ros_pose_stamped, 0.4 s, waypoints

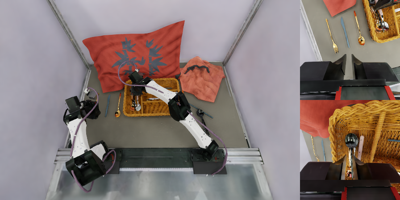R 420 156 49, 44 39 -81, 8 -91 -40, 19. L 235 355 137, 68 -18 -71, -25 -97 1, 18. Camera -165 -2 963, 50 4 -86, 0 -100 -4
right_pose: {position: {x: 0.4205, y: 0.1563, z: 0.0487}, orientation: {x: -0.951, y: 0.009, z: -0.229, w: 0.209}}
right_gripper: {position: 0.0193}
left_pose: {position: {x: 0.2352, y: 0.3548, z: 0.1371}, orientation: {x: 0.918, y: -0.117, z: 0.375, w: 0.053}}
left_gripper: {position: 0.0185}

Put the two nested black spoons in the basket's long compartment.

right_pose: {position: {x: 0.4120, y: 0.1317, z: 0.1123}, orientation: {x: -0.939, y: 0.015, z: -0.277, w: 0.201}}
right_gripper: {position: 0.0208}
left_pose: {position: {x: 0.2346, y: 0.3547, z: 0.1370}, orientation: {x: 0.918, y: -0.116, z: 0.375, w: 0.049}}
left_gripper: {position: 0.0182}
